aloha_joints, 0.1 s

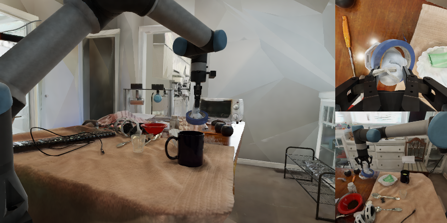R joints -187 -50 59 -98 -90 51, 766 47 168, -2 0 -100, -84 -54 2, 40. Camera -11 -417 205, 76 64 -9, 64 -77 3
[-3.256, -0.876, 1.033, -1.712, -1.571, 0.891, 0.47]

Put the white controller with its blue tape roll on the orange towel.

[-3.258, -0.884, 1.032, -1.714, -1.568, 0.890, 0.01]
